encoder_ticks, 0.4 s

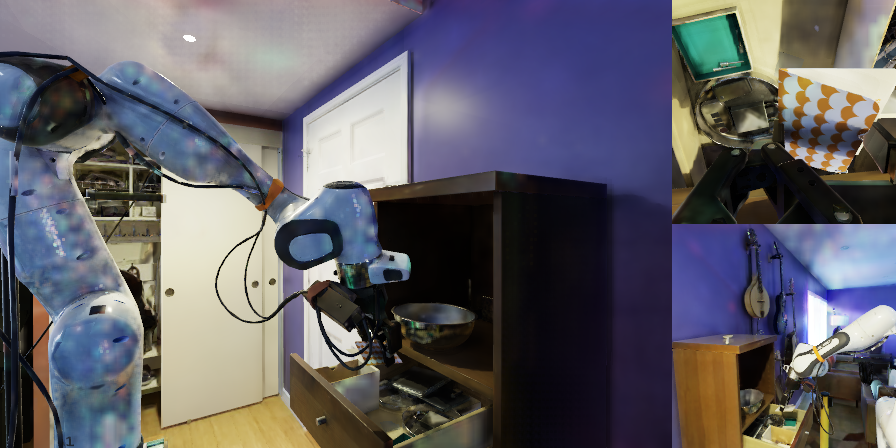R joints 7 -22 -23 -150 10 145 -27, 465 -91 257, 32 16 -93, -11 98 14, 60. Camera 97 -627 513, 45 89 0, 89 -45 1
2130,1802,1786,342,2156,3700,1744,60

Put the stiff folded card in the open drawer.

2161,1845,1713,315,2239,3703,1638,21
